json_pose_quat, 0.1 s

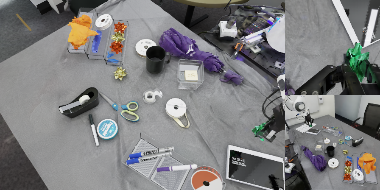R 493 161 158, 2 1 -100, 100 7 2, 24. Camera 902 52 777, -31 -34 -89, -74 67 0
{"arm": {"position": [0.493, 0.161, 0.158], "rotation": [0.004, 0.681, 0.733, 0.010], "gripper": 0.024}}

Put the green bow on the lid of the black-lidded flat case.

{"arm": {"position": [0.499, 0.205, 0.164], "rotation": [0.001, 0.655, 0.756, -0.003], "gripper": 0.000}}
